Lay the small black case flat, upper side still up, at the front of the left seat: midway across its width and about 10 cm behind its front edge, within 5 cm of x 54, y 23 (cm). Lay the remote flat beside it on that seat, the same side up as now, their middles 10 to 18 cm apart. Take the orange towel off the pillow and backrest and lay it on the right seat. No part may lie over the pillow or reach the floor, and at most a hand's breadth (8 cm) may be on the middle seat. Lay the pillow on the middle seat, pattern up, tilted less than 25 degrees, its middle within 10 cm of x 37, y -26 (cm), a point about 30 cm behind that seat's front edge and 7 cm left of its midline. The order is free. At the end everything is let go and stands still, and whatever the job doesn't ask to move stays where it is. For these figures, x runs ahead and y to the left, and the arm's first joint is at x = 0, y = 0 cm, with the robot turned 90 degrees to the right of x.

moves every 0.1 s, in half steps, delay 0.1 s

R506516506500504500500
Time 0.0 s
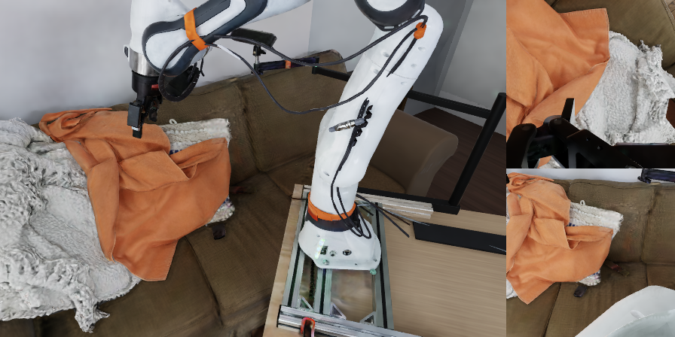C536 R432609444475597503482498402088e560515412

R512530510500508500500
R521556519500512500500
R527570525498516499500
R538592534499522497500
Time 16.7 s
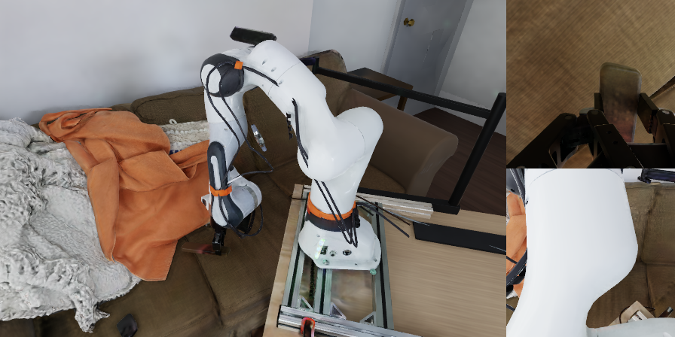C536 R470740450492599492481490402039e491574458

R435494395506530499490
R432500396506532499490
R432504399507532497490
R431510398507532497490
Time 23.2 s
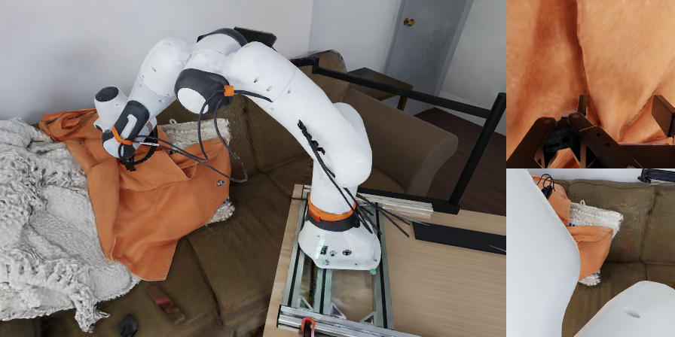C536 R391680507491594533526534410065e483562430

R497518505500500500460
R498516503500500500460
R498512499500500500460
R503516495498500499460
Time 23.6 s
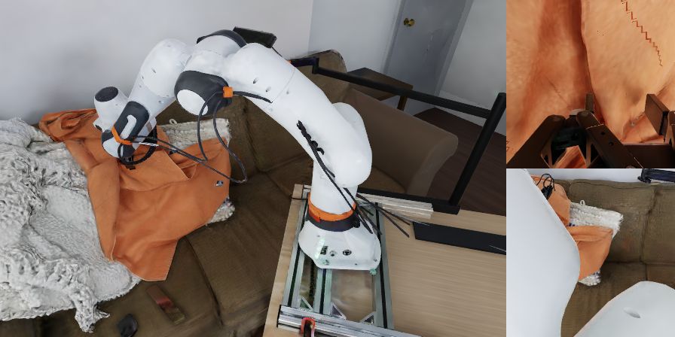C536 R390680508491594534526535410044e482563430

R505514496498500499460
R504508501500500500466
R502504501499500502476
R499502497499500502485
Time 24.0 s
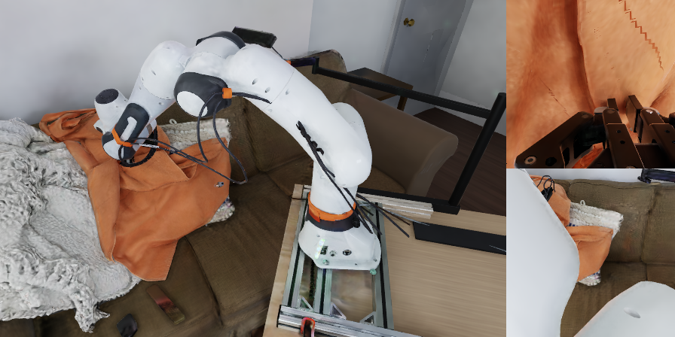C536 R391682508492594533526535410012e482564430

R499504497499500502489
R499504497499500502490
R499504497499500502490
R499504497
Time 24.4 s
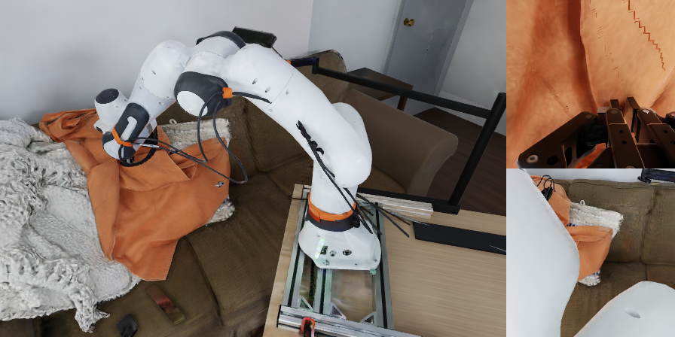C536 R391682508491594533526534410011e482563430

R506488494
R513472492
R526444481495500504491
R539428473492502505491
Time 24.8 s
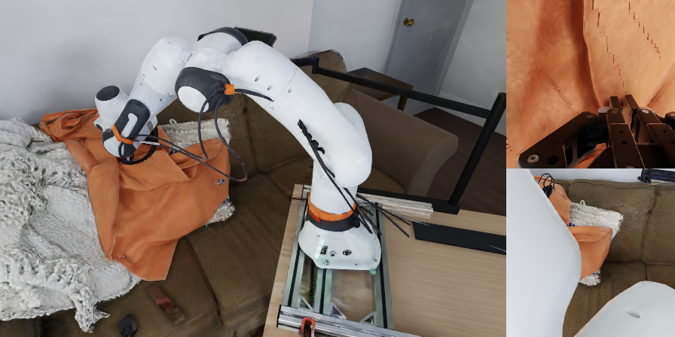C536 R392676506490594532526534410010e486557429

R556412462490504505491
R563404455487502506491
R575404451486502507492
R585410453486504507492
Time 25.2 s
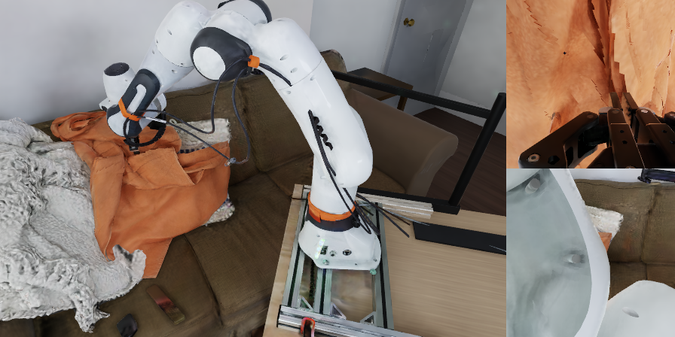C536 R404658498487596525524527407008e499540427

R605440456483506508492
R619466456482506505493
R628504464484506506493
R627524470485506505493
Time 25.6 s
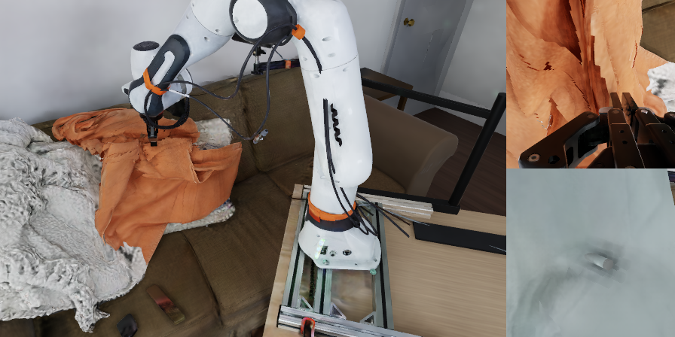C536 R426649490484598514519517403008e518525426

R625546481488508504493
R622554489488510504493
R619556494491510503493
R612554501492510502495
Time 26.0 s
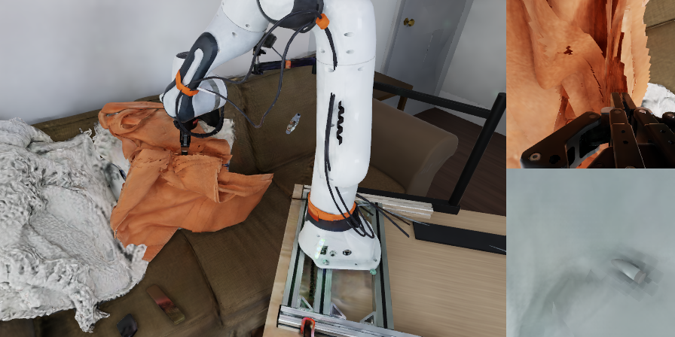C536 R452660488483598507512509401005e528521427

R608554513494512501500
R610554522497514501500
R609550538501516498496
R604548542502516497496
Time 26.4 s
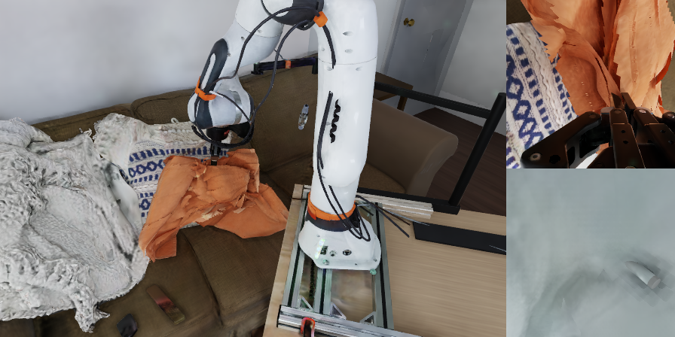C536 R475671492485599506501506400005e529521430

R601544554505518496496
R603544558506518494496
R603544562508520491496
R598542566509520489496
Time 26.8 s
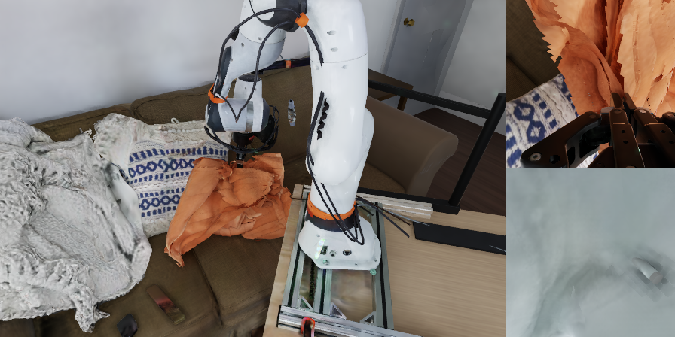C536 R497680503491599510488509401005e526525438

R596540572510520488496
R598540573512522486496
R597540578514522485496
R596540577515522484496
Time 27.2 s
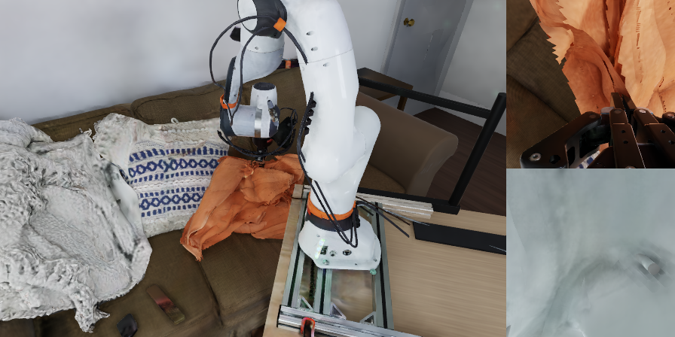C536 R518689518503598519474519405005e520533450

R593540580518522483496
R594538583518522483496
R596534587519524481496
R598532588519524481496
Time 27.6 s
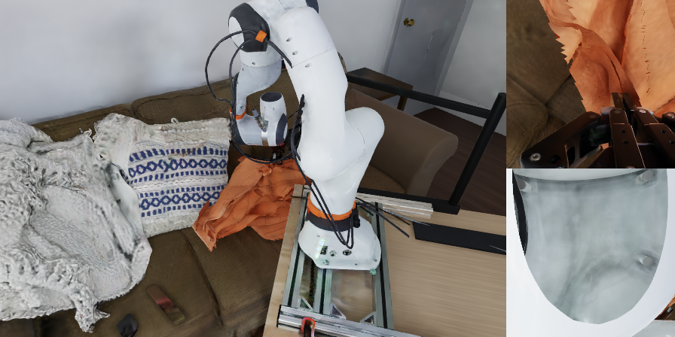C536 R537698534519594528462533414005e514546462

R595526588520522480496
R596522587522522481496
R602516588522522481496
R604512589523522484495
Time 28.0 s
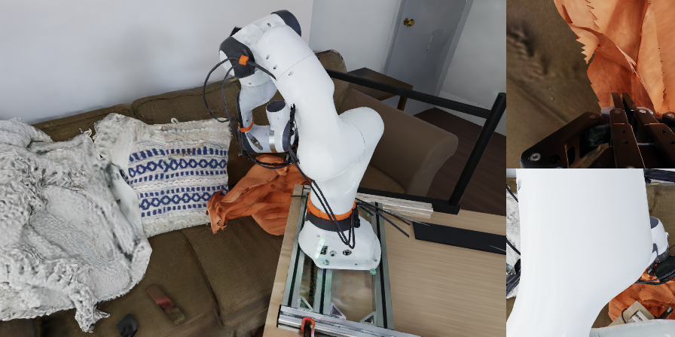C536 R556704550535587536454549426005e508564470

R606506590523520484495
R604502589521520485495
R605498585522518488495
R606494586521516490496
